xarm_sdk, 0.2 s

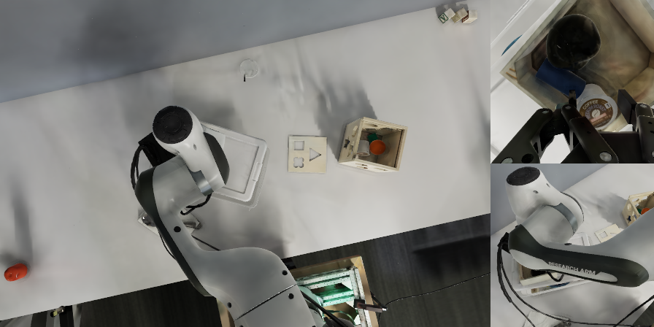R 627 221 166, 0 8 -100, 93 35 2, 51. Camera 519 84 963, 4 0 -100, -21 -98 -1
arm.set_servo_cartesian([627.2, 220.6, 165.7, 178.6, -4.1, 110.9])
arm.set_gripper_position(496)

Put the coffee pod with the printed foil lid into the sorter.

arm.set_servo_cartesian([627.3, 220.3, 165.9, 178.6, -4.0, 110.8])
arm.set_gripper_position(110)
